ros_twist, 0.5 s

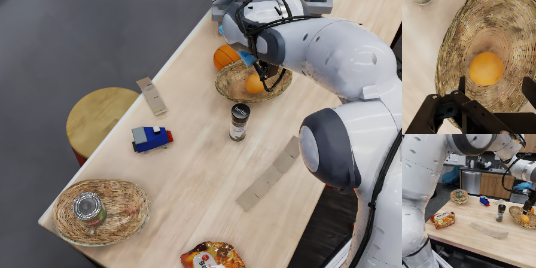R 562 -353 99, 0 1 -100, 97 -25 0, 75. Camera 148 269 997, 36 -35 -87, -70 -72 0

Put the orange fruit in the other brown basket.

twist: {linear: {x: 0.000, y: 0.001, z: 0.087}, angular: {x: 0.00, y: 0.00, z: 0.00}}
gripper: {position: 0.075}
